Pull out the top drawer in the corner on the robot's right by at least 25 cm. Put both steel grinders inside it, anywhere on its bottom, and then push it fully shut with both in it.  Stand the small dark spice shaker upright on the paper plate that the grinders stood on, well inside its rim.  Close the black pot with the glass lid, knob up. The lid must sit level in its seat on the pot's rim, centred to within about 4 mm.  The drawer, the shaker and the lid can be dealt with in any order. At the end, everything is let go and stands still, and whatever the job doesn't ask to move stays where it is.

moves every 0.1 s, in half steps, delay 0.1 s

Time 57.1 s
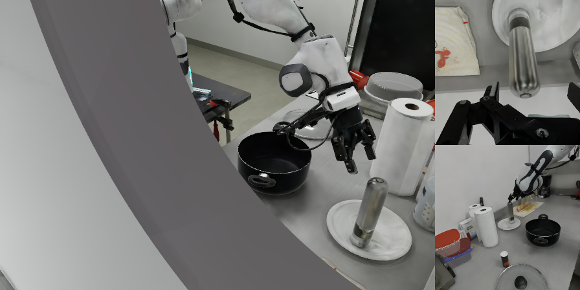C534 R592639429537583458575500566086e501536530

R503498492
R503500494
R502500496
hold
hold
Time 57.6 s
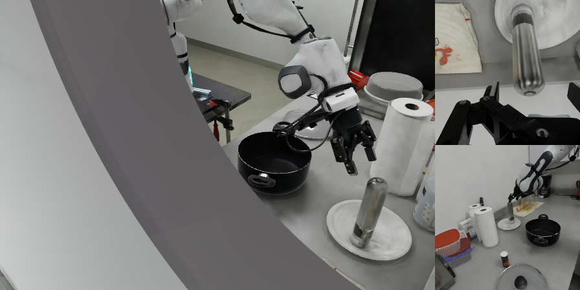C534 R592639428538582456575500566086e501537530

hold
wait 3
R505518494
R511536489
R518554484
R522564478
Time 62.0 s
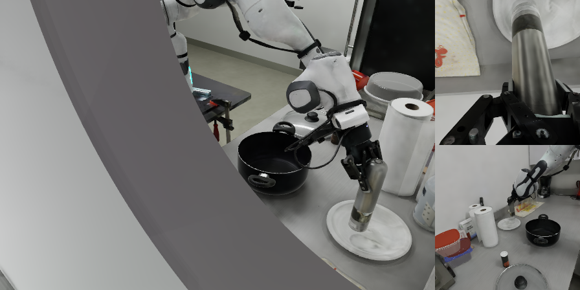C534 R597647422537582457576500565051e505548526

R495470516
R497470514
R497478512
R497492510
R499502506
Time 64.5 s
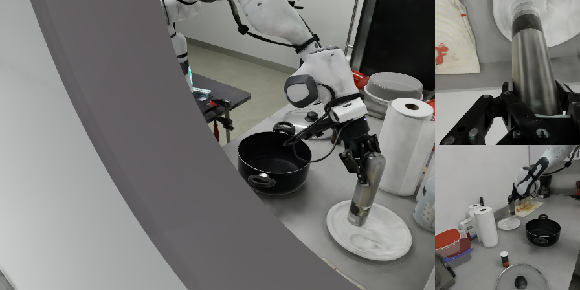C534 R596644423537582456576501565051e503544527

R260524441511498537490e408440469
R291518460511496531490e418442476
R233512477517494538490e393418484
R181510512526492545490e372398496
R254504535525492534490e397408506
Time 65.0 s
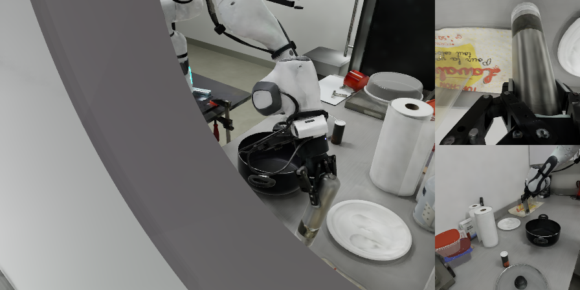C534 R558650409520588457575514565051e491540521

R199502564530490539490e376396518
R298494573526488527490e411416526
R237498608535486533490e390404540
R316494599528488523490e420422539
R244494637537486530490e396410555
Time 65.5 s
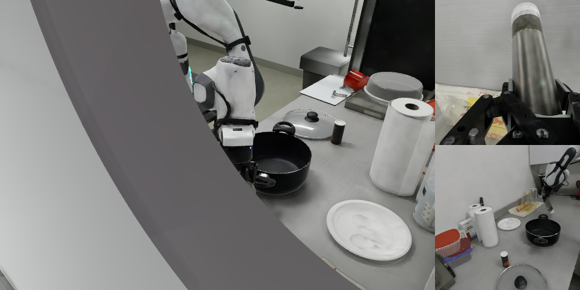C534 R507654410500595470569521569051e473529520

R320488618528488521490e423426549
R262488662538488526490e405416567
R337484635530490519490e432430560
R292482681540488522490e420422579
R362478646531488513490e445438567
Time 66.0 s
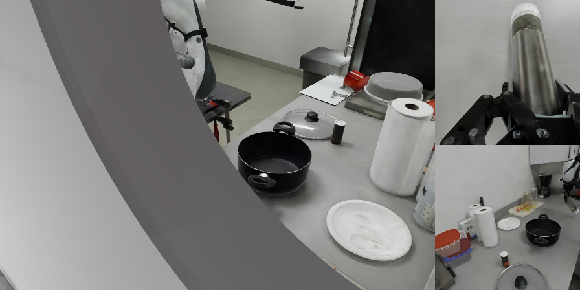C534 R464655427485598487563520575051e457520525

R328476687539486516490e440430583
R317474716543486516490e441428595
R367474680535488511490e456440582
R378472685535490509490e464442585
R410470670531490507490e476448580
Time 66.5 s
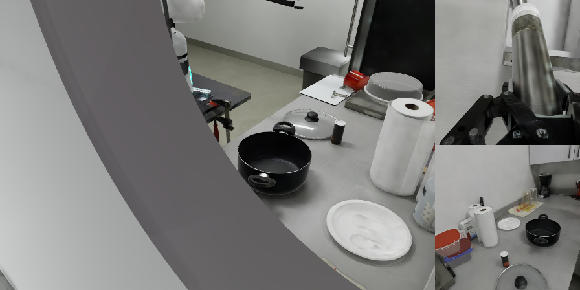C534 R429655454475597507558509581051e446512534

R438472645528490505490e487456569
R470474604518492502490e497464556
R496476568512494501490
R510478545508494501490
R515480538508494501490
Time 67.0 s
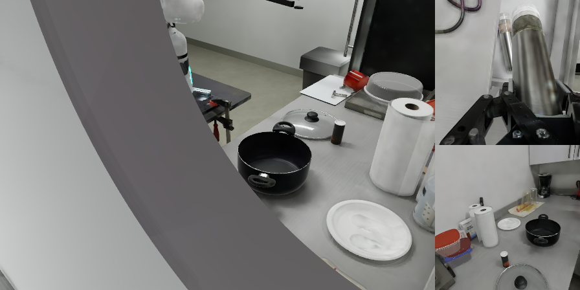C534 R417654470472595516556502582051e443508541

R513482535508494501490
R509482537508496501490
R507482531506496501490
R502486522
R499492512
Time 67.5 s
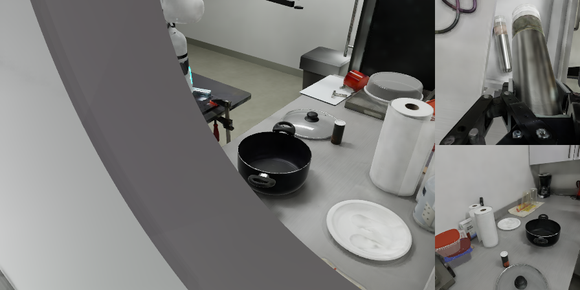C534 R419652473471594519555500584051e444506543

R500498504
hold
R500504496
R501504494
R500504496
R500504496
R500504496
R500504496
R500504496
R500504496
R500504496
R501504494
R501504494
R501502494
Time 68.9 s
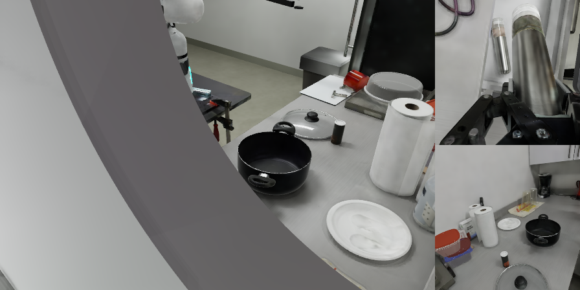C534 R419651475471594519554500584051e444505545

R500502496
hold
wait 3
R491520509498502502490
R480538518
R471558525495502506490
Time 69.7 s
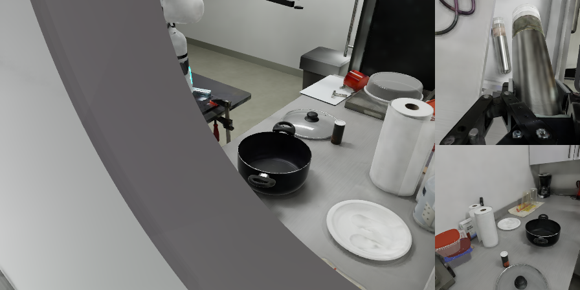C534 R418652474471594519554499584051e443506543

R463570531493502507490
R465576535493502507490
R467574535491504505490
R471572531491504505490
R471570529491504507490
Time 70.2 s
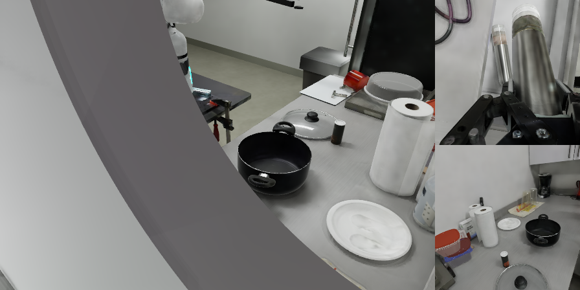C534 R411664480468593518554502584051e440511538

R473570530491502507490
R475570530491502507490
R477570530491502505490
R477568530491504505490
R475568528493502505490
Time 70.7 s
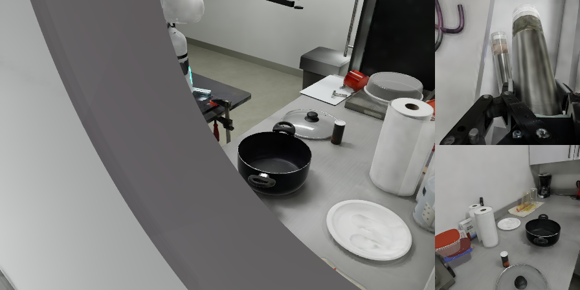C534 R405676486464592516554507584051e437517531

R472568523493502507490
R472570521493500507490
R472572521493498507490
R472574521495498508490
R470574523495496506490
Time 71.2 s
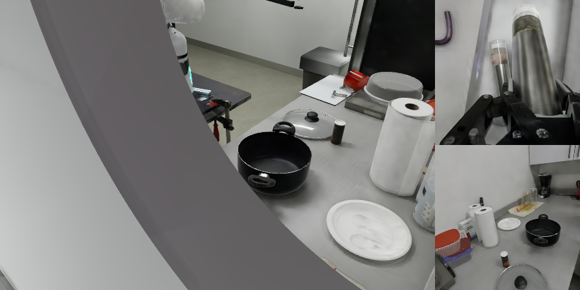C534 R398688491459590515554511584051e436526523

R470572521497496506490
R468572523497494506490
R468572523499492506490
R468572523499492506490
R468574523501490506490
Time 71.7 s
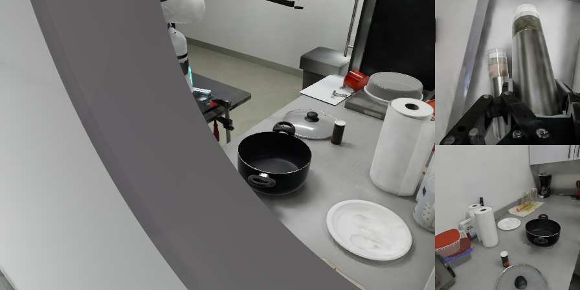C534 R391701496454588513549513586051e437538515

R468574525501490506490
R468574525502490504490
R470574525502490504490
R482572520500490498490
R492572517499490492490
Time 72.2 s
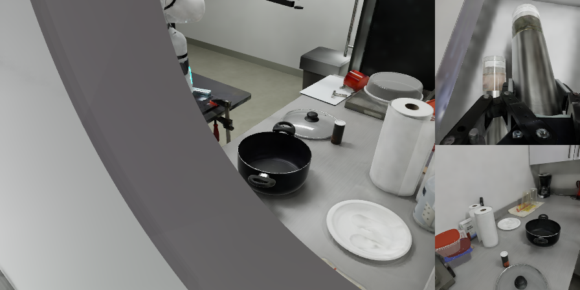C534 R385713499448585512542513590051e436551509

R509568511498490484490
R519564510496492478490
R528558507496494474490
R536554505497496472490
R540552506497496470490
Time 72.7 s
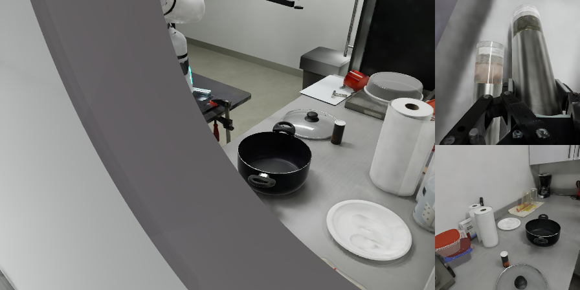C534 R386724499453588507535512593051e433562507

R542552506497496470490
R546556504497496468490
R550558505497496466490
R554560505499496466490
R556558503499496464490
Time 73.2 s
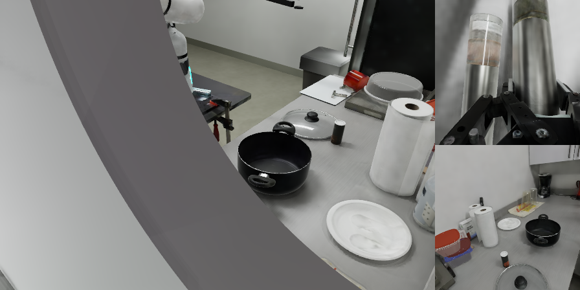C534 R390732497465593503532509594052e425567509

R556554505499494466490
R558548507499492468490
R549536511500494474490
R541522512502496478490
R537512514504498482490
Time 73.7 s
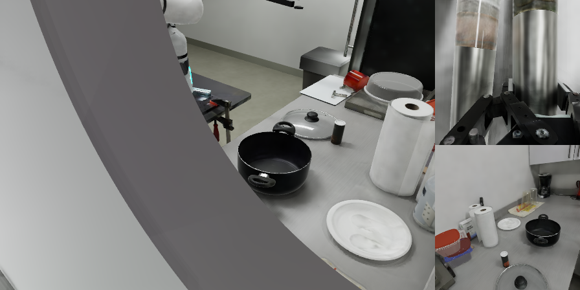C534 R394739495475597500530508595051e419574511

R535508515503498484490
R533506517503498486515
R530506519503498486515
R526504519503498488515
R515504515503500492509
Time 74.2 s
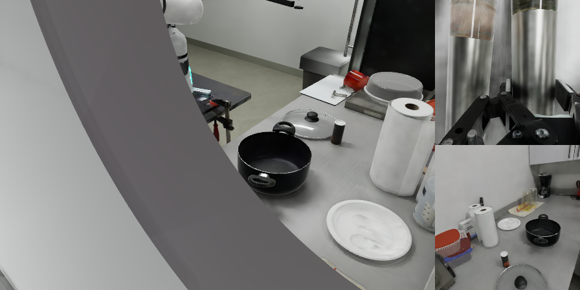C534 R398740495480598500530506595061e418575511

R503502510
R495500506
R494500503
R494498501
R496498500
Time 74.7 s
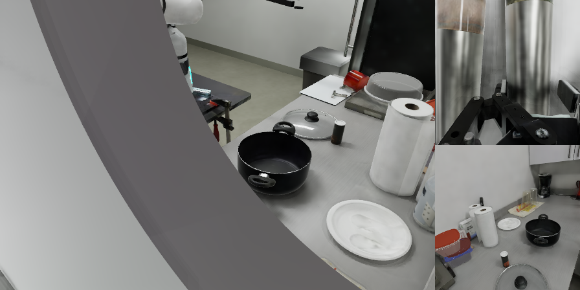C534 R399740497483598501530504595066e418576512

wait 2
R495476491495506510500
R492454483492512517500
R485420472487524527500
R485386466485532533500
R495366467489544527508
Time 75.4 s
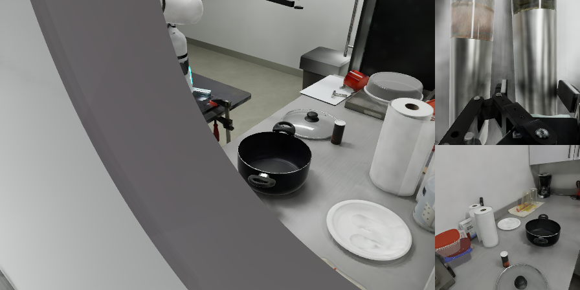C534 R397737494477597499534509593066e418572512

R505356472498552520508
R512366483505552513511
R512396501509538509505
R517404514514540501500
R514406521516544498505
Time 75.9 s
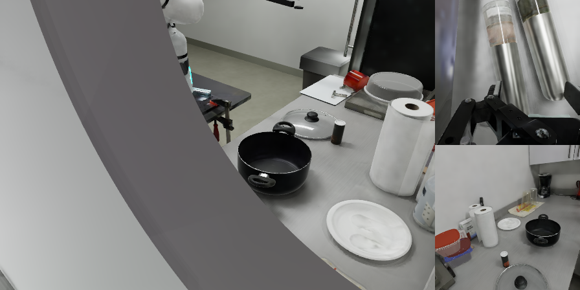C534 R397718484471596503558515580079e424554512

R518398520519550494506
R520400520519546492508
R522404522519540492500
R519430530517526494500
R521454536514514497500
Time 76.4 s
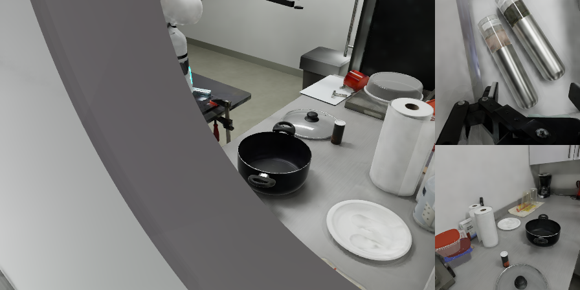C534 R398705480477596515578509562088e420542519

R520474540512508499500
R520486540512506499500
R519486538512504499500
R517486534510504499500
R513484527508502501500
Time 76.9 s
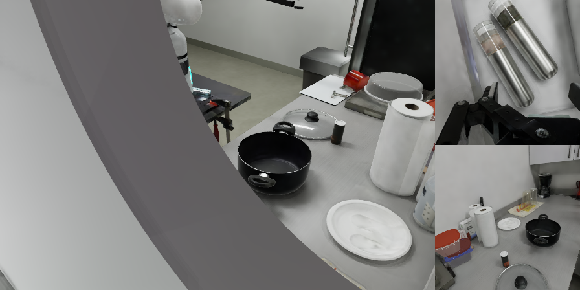C534 R399702482479596518581506559088e419538521

R506486519
R501490510
R498494504
hold
hold
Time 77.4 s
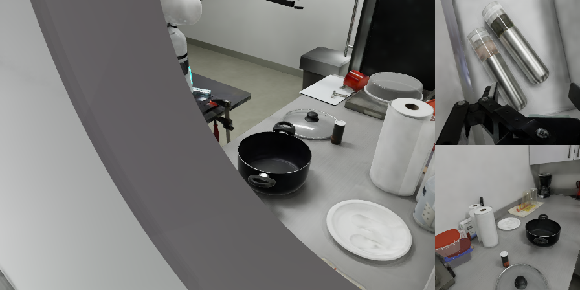C534 R401700485479595521581505558088e419536522

R500504498
R500504498
R500504498
R500504498
R500504498
R500504498
R500504498
R500504498
R500504498
R500504498
R500504498
R500504498
R500504498
R498504496
R498504496
R498502496
R498502496
R498502496
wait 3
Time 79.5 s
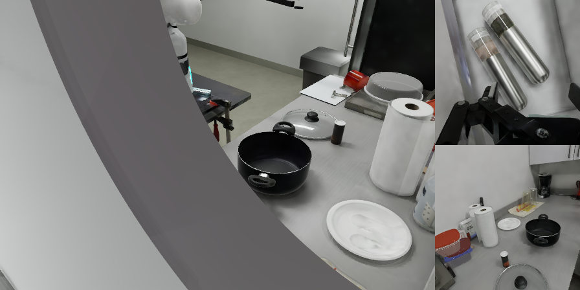C534 R400700484479595521581505558088e419536522

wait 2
R511504511507498491500
R522510524514496483500
R536518542523496472500
R543522552529496465500
R547524557532494459500
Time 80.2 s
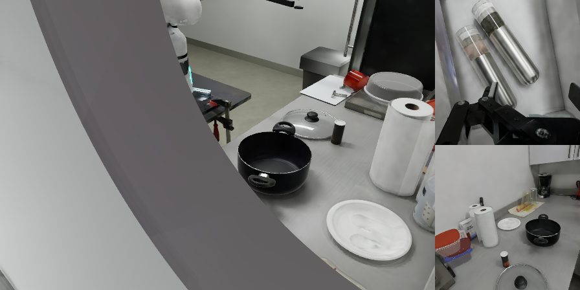C534 R404702488486595527580495560088e417538523

R549526557532494457500
R553526557534494457500
R555526557534492455500
R557526554534492455500
R557524552534494455500
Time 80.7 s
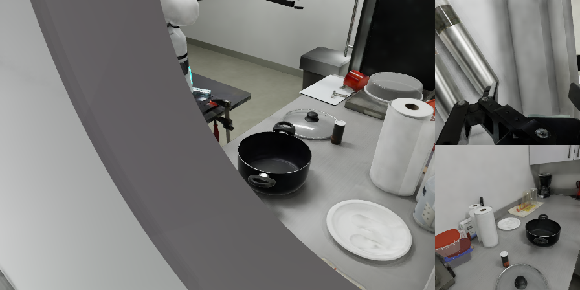C534 R413707500507588547571463560088e407546525

R555524551534494455500
R556524549532494455500
R550524543530496459500
R545524536525496464500
R534530525519498474500
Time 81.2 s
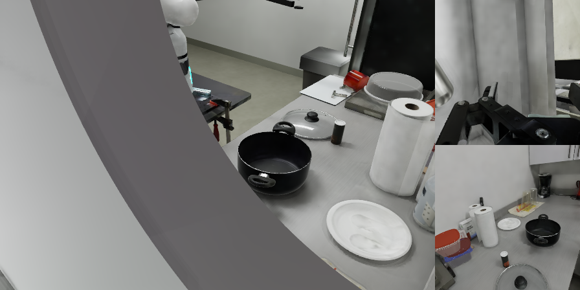C534 R422712510524573564555435553088e402558524

R525536514514500481500
R515536507509502487500
R510534503507502491500
R506520499505502494500
R502506498504502496500
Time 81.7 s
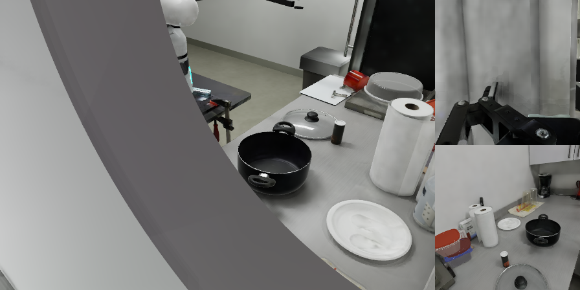C534 R427720514530567568549428549088e401569523

R495494493502500498500
R491488489500498500500
R489486485500496502500
R486486481498494502500
R482484476496494504500
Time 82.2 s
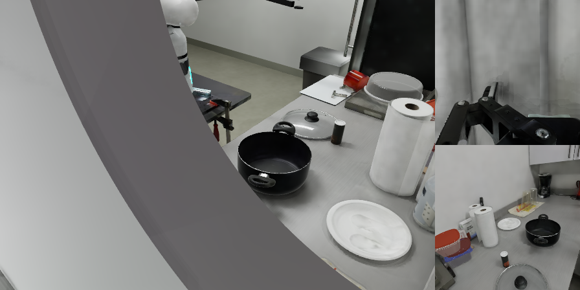C534 R427721513530567568549428549088e401571523

R479484472495492506500
R475484468493492507500
R473484465491492509500
R471484463489492509500
R472484461489490511500
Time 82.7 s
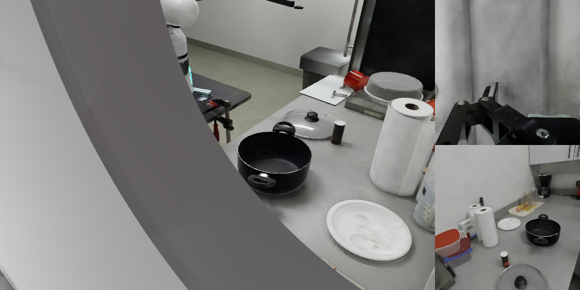C534 R426721511528568568548429552088e402570523

R468482455483488512495
R467480449476484516495
R462476436468480521494
R459476426462476525500
R457472422457474526494
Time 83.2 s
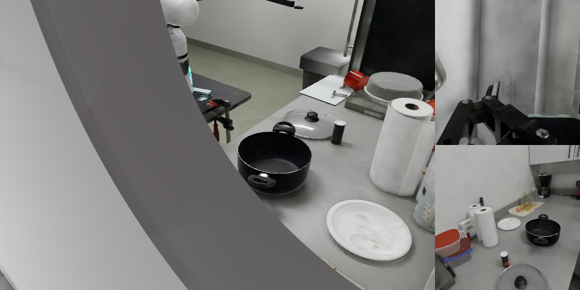C534 R422720505518576562546438563082e403566522

R457470420457474526500
R459468420458472524493
R459468420458472522500
R459464422460470518491
R457464422460470516495
